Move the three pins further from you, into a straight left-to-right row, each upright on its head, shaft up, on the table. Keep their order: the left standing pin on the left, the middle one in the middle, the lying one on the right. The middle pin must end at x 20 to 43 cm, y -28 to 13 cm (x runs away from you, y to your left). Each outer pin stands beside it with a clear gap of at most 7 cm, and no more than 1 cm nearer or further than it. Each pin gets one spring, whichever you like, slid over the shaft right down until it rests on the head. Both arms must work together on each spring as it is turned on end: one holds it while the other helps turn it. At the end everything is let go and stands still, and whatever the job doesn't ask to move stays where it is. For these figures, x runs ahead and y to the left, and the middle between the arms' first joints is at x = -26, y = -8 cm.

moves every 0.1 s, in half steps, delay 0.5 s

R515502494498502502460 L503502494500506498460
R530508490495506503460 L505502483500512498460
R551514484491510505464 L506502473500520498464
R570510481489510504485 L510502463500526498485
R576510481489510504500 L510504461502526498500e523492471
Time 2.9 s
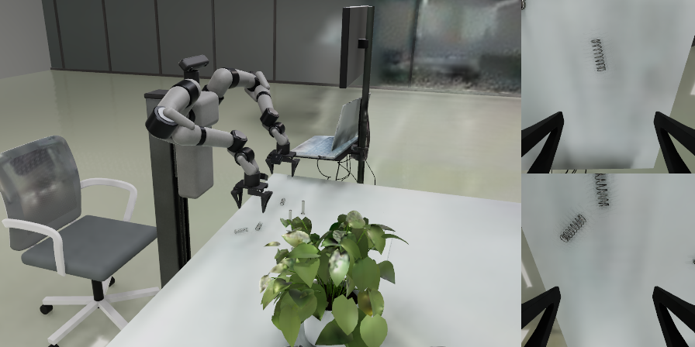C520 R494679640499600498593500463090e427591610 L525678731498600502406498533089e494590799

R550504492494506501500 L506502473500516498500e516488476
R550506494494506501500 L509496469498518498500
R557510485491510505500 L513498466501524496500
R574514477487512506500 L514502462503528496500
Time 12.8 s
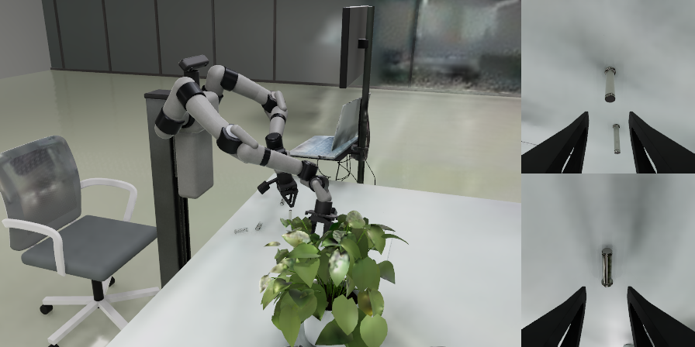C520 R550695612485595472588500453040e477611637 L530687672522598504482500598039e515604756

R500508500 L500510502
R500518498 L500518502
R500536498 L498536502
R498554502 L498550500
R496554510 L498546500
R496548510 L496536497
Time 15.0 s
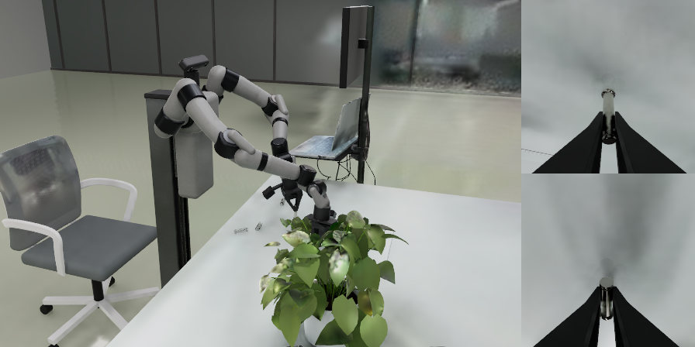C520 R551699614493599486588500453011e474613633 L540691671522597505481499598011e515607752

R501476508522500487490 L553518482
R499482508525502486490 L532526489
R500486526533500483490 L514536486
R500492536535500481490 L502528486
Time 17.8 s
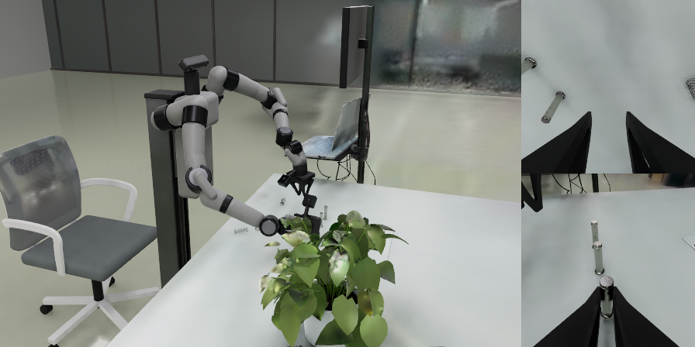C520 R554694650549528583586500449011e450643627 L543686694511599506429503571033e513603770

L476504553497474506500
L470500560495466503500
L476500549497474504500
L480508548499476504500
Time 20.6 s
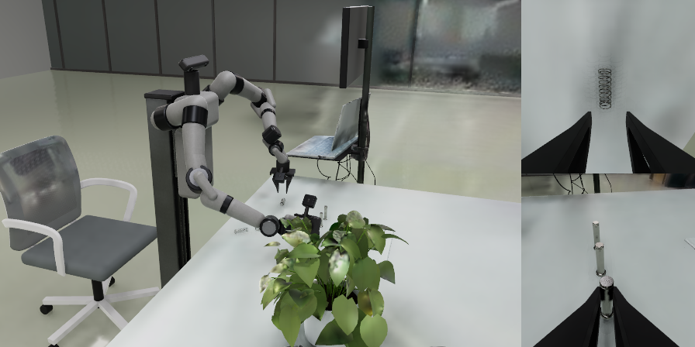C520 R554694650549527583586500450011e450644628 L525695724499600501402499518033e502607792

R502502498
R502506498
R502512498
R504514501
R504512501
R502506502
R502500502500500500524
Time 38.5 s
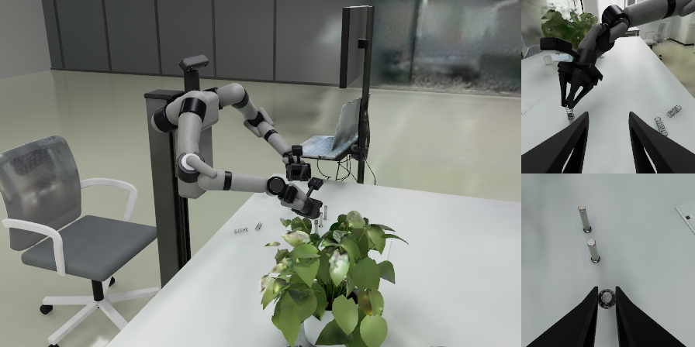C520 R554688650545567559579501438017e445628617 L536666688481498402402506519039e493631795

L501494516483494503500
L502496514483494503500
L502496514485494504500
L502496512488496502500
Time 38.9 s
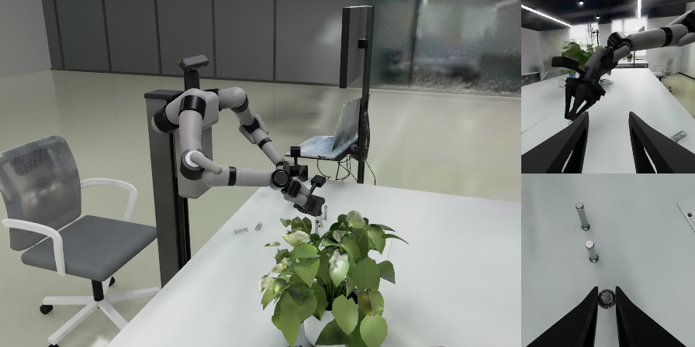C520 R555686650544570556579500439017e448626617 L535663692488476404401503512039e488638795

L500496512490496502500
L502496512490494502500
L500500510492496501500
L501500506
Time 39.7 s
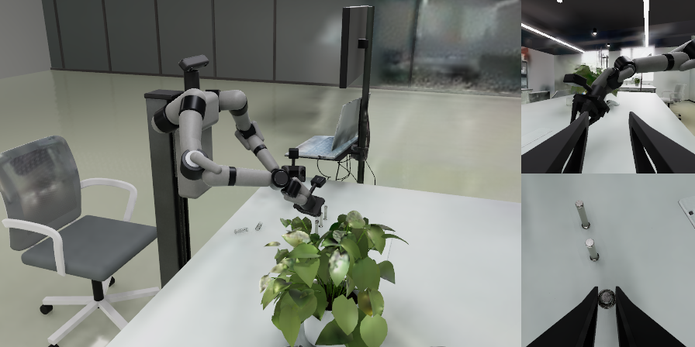C520 R555687650544570556579500438017e448626617 L535662695495459409400499506039e484644794

hold
hold
hold
R500506500 L506498487500500500495
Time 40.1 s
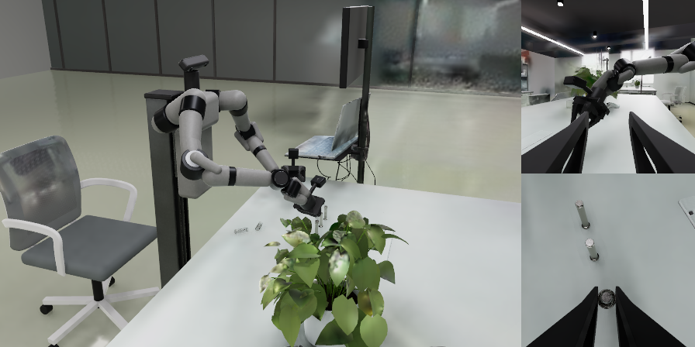C520 R555687650544570556579500438017e448626617 L535661696495458409400499505039e484644793

R500512500 L513496472500500500495
R500526502 L520494450
R500538502 L526488437
R497542506 L520490452
R497540506 L510492473
R499528506 L504502490
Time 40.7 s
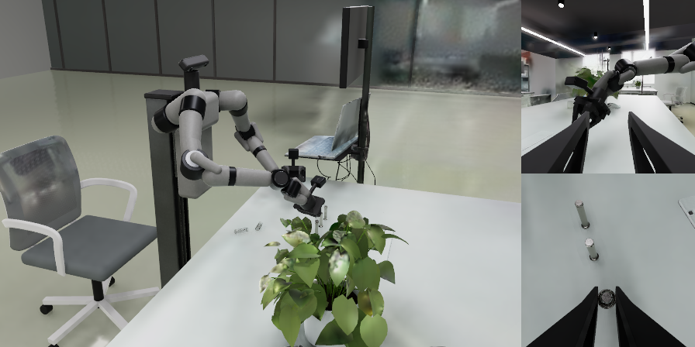C520 R555687650544571556579500438017e448627617 L536662694496458409400499505034e484646791

R499520506 L501504496
R499510506500500500518 L501502496
R499506504500500500519 L501502496
R498498502502500500513
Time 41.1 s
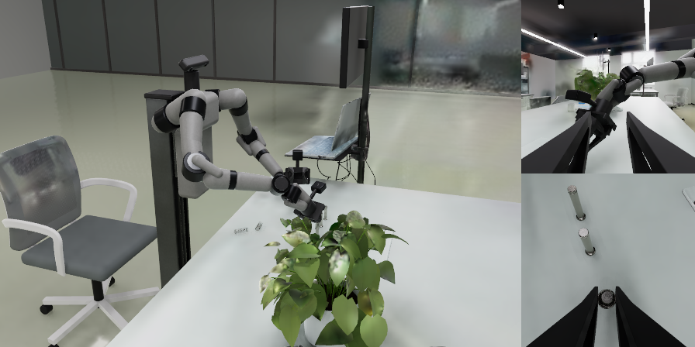C520 R555694649544571555578500438017e449629619 L539659686495457410400500505034e486648786

R496490499
R487470490
R478452484500498500500
R457454487489494504500
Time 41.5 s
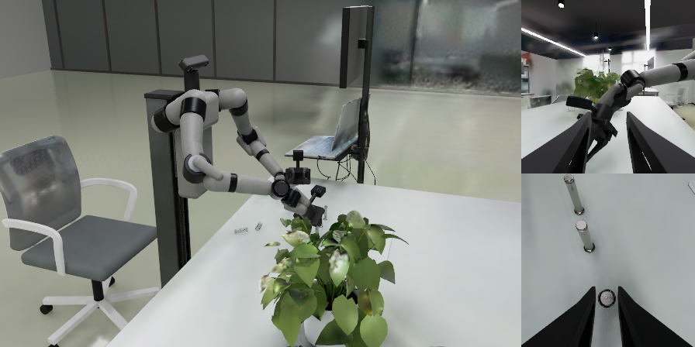C520 R555696650544571555578499438033e449630619 L540660686495458410400500505034e486648786

R444458493480490509500
R432476510478486513500
R429488511476486512500
R444496509478490509500
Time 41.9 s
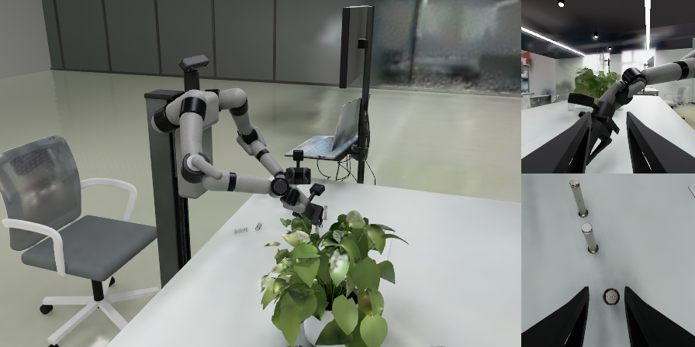C520 R553692649544571555579500438034e447627617 L540660686496458409400500505034e487648786

R444496507478490509500
R438496509474488510500
R446496512478488511500
R448494510478488509500
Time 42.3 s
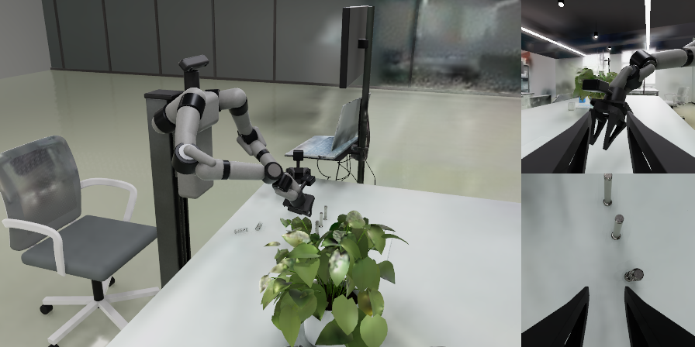C520 R540687651533582548584498446034e442618613 L540660686496458409400500505034e487648786

R438496511476488510500
R443496515482488511500
R445496516480488511500
R437496512476486512500
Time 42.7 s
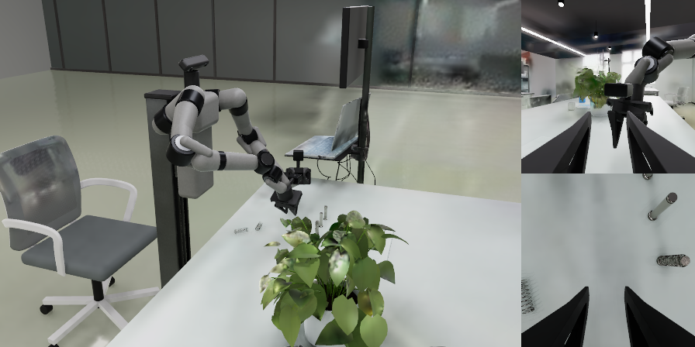C520 R528688654523590536588496454034e439611611 L540660686496458409400500505034e487648786

R444494520482486511500
R455502513482490509500
R458510510482490509500
R461510518487490508500
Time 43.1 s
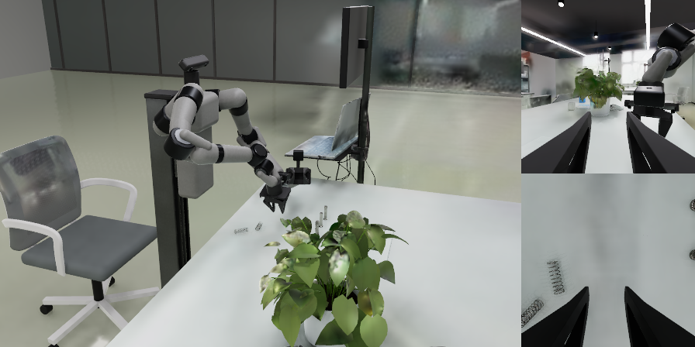C520 R517688655514597522592496461034e438606611 L540660686496458409400500505034e487648786

R473506516491492505500
R486510510493494503500
R491514507495496503500
R491516507497498504500
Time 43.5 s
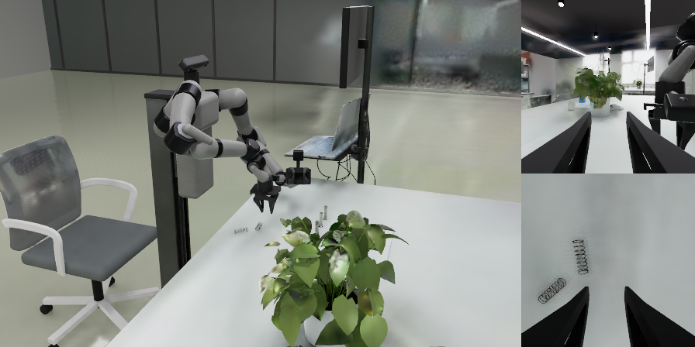C520 R505689657505600508595498468034e439603612 L540660686496458409400500505034e487648786

R492514501495498503500e513496506
R493512503e513496506
R497508504
R498508502
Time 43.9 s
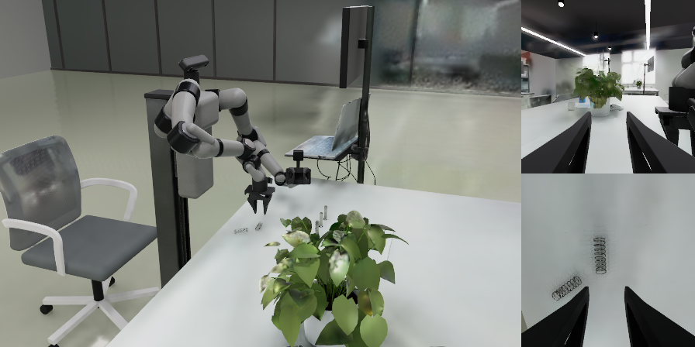C520 R501691660502600503596499473034e442602613 L540660686496458409400500505034e487648786

R498510500
R498512502
R497510504
R497506506
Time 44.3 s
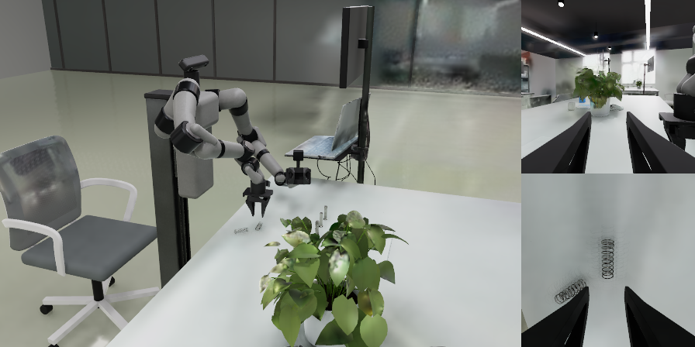C520 R500694660501600501597499474034e443603614 L540660686496458409400500505034e487648786

R497504504
R497504504
R496504501
R497504504
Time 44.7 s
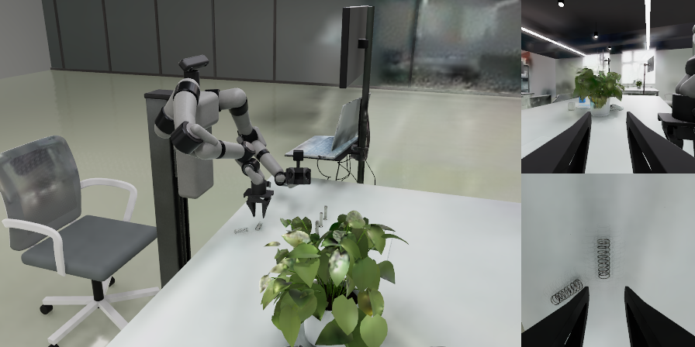C520 R500695660502600500596498474034e444603614 L540660686496458409400500505034e487648786

R498504502
hold
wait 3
R500508500498500502500
R500516502
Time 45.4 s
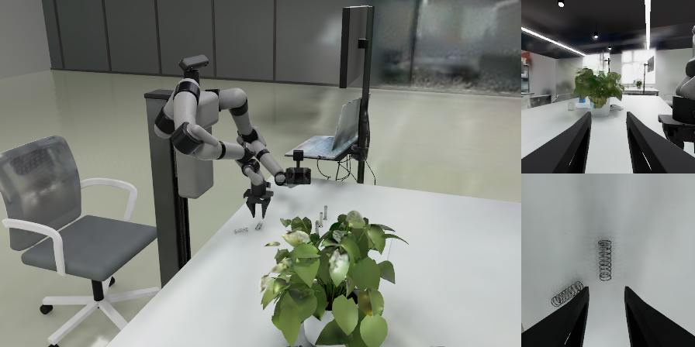C520 R500695660501600500596499474034e444604614 L540660686496458409400500505034e487648786

R497536506
R495550503
R496552501
R497542506
R503524507
R501514504
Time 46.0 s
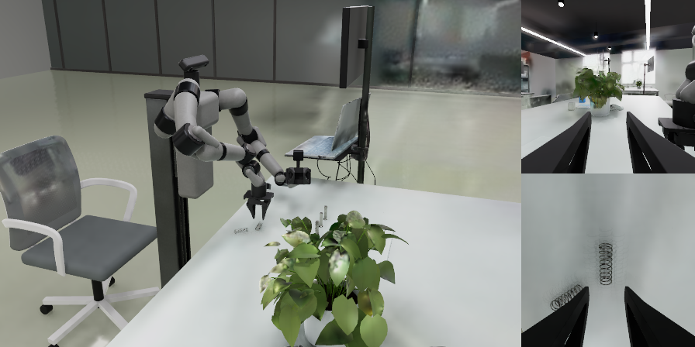C520 R500698660500600500596500474034e445606614 L540660686496458409400500505034e487648786

R503504505500498498477
R504498503500498498477
R502498502500498498488
R500496502
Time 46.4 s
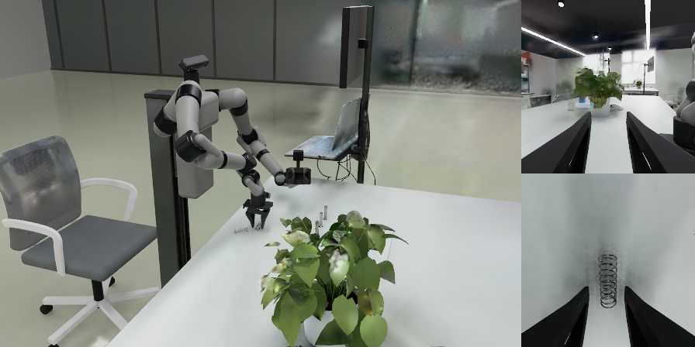C520 R499707660499600499596501473034e446611615 L540660686496458409400500505034e487648786

R504480503502498498495
R506464503502498498495
R518444503506496499505
R526432500510494500500
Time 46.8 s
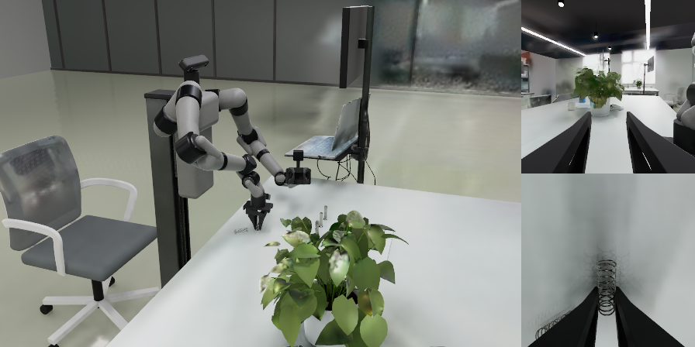C520 R500708660500600499596500473016e446611615 L540660686496458409400500505034e487648786

R531430499510492498500
R535430497509492497500
R532434503512492498500
R540430502513492496500
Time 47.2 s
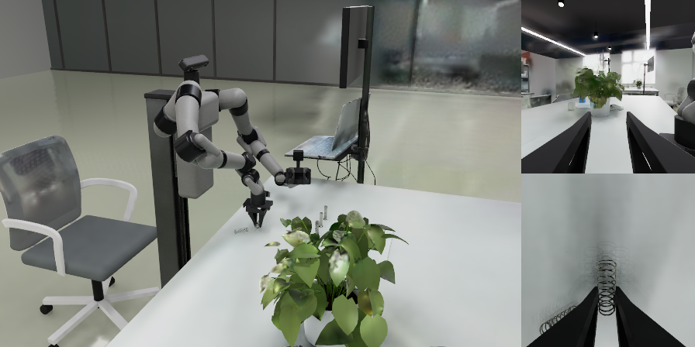C520 R499703661499600502597501475016e445608615 L540660686496458409400500505034e487648786

R524452500509494497500
R530458501508494499500 L497500495
R544454505512492500500 L495500493
R559446501512490498500 L493498491
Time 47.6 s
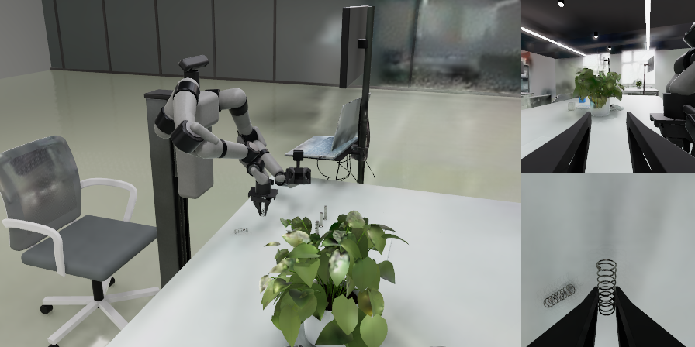C520 R506690661501600510598501480016e444601613 L540660686496458409400500505034e487648786

R540462500509494497500 L497498493
R535468508508494499500 L493500491
R545462509512492500500 L490500486
R555454509512490498500 L486500484
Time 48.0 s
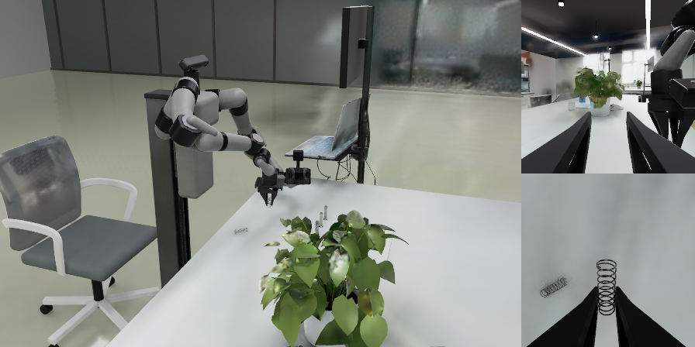C520 R513681662501598518599502485016e443597613 L539660685496458409400500505034e487648786

R543464507509492497500 L490496488
R528474513508494499500 L491498491
R524476518508494499500 L491500491
R522476518506496499500 L491500491
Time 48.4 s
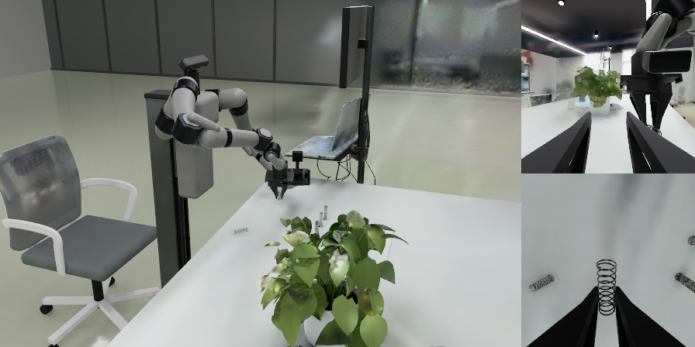C520 R522674662501597525599502489016e446596614 L538661683496459409400500505034e487649785

R518480515504496499500 L493498493
R512484512 L495498495
R513484508504496499500 L495498495
R511484508 L495498495
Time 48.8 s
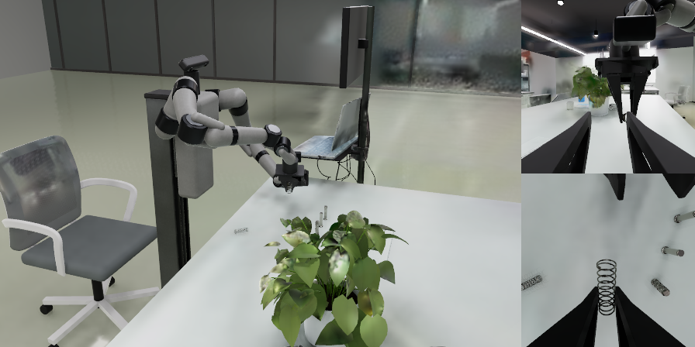C520 R530668663501595530600501493016e449596614 L537661681496459409400500505034e486649785

R505488505 L497500495
R500492510 L497500495
R502492510 L496500497
R502490514 L496500497
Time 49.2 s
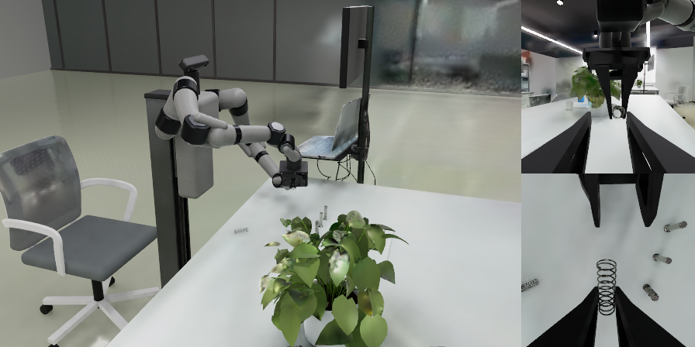C520 R533665665502595532600500495016e451597615 L536660680496459409400500505034e486650784

R502490512 L496500497
R501492506 L496500497
R499494504
R498494502
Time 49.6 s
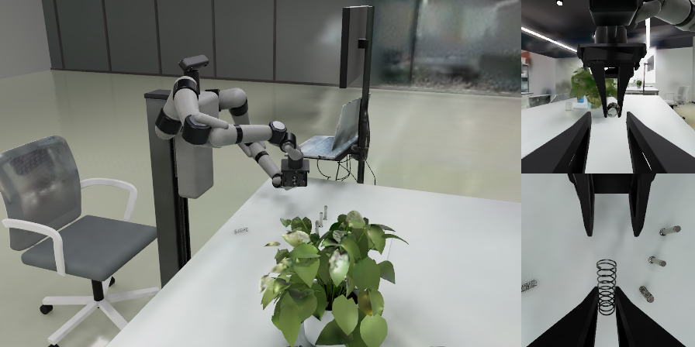C520 R534664666502594533600500496016e452597615 L536660680496458409400500505034e486650784

R498494502
R498496502
R500496500
hold
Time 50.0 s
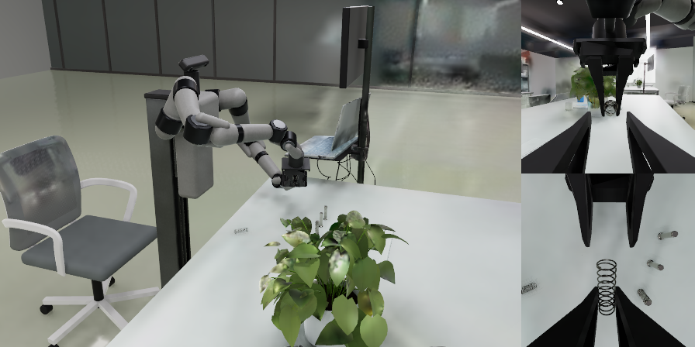C520 R534664667502594533600499496016e452597616 L535660679496459409400500505034e486650784

hold
hold
hold
hold
L499498496
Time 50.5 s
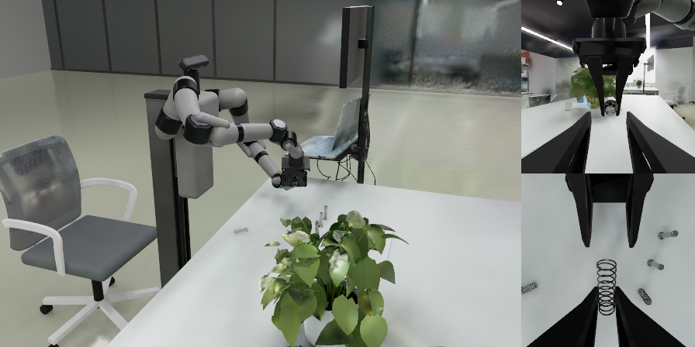C520 R534663667501594533600500496016e452596616 L535660679496458409400500505034e486650784

L498498490
L497492477
L497488467
L499484467
L502482472
L503486482
L502490490
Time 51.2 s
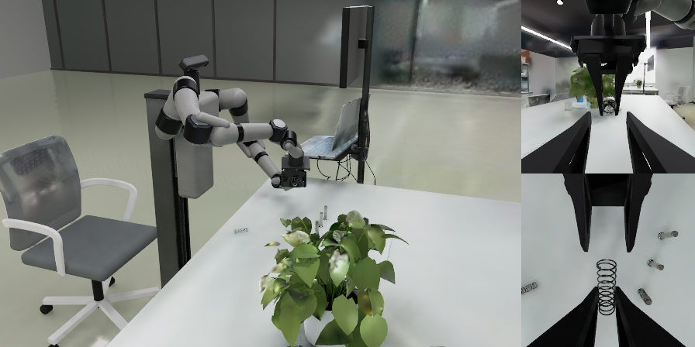C520 R534663667501594533600500496016e452596616 L534660677496459409400499505034e486651783

L502496498500500498477
L504496503502500498477
R500500500502498500500 L504496503502500498488
R502502500504500499500 L502496500502502498495
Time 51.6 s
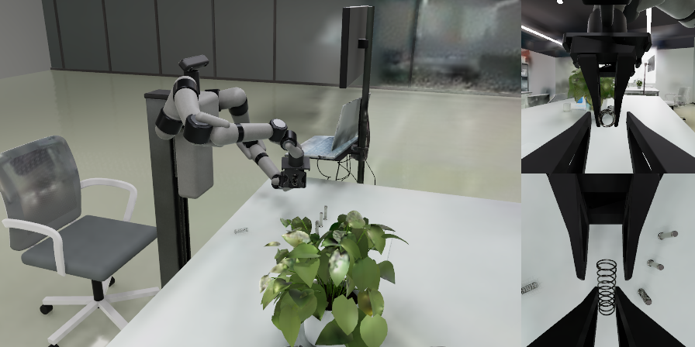C520 R534663667501594533600500496016e452596616 L534658672496458409400499505034e487652781

R504504501514500500500 L502500500514502498495
R504506503525498498500 L502502498525500498495
R505510505535500497500 L504506499535502495505
R505514505541500498500 L504510499541502496500
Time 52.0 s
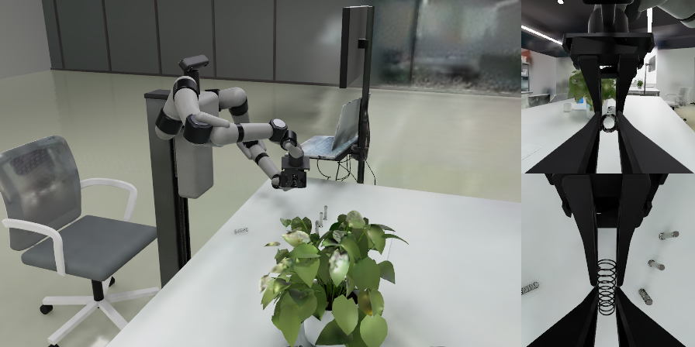C520 R534663668501594534600500496016e452597616 L534658671497459409400499504016e488651781

R505512507543500499500 L506510501545502497500
R503512505543500499500 L504508501543502497500
R503512505543500499500 L504508501543502497500
R503510507543500499500 L504508501543502497500
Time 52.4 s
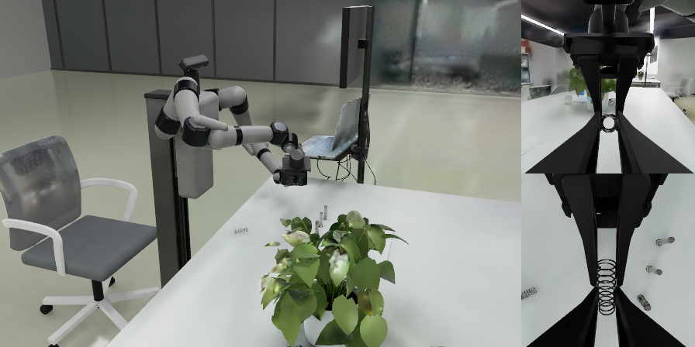C520 R534663667502589546600500496016e450600614 L535658670497471404400499504016e491645785

R505510509543498499500 L506508501543502497500
R507508509543498499500 L508508501543500497500
R505508509543500499500 L506506501543500499500
R505508509543500499500 L508504501541500498500
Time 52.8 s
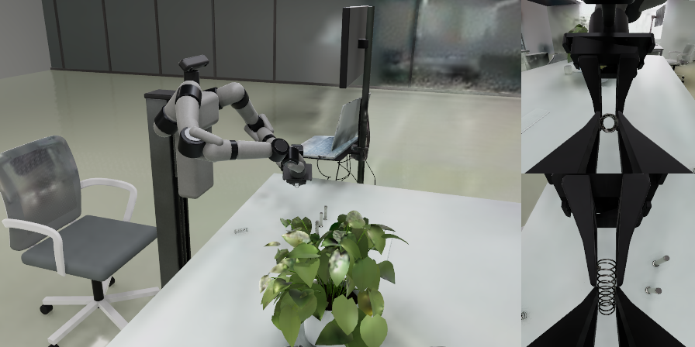C520 R536665668503571570600500496016e448609613 L536659669496501400400499504016e496632790

R505506509543500499500 L508504499541500498500
R505508505543500499500 L509502497541502498500
R505506505543500499500 L507504495541502498500
R507506505543500499500 L507504495541500498500
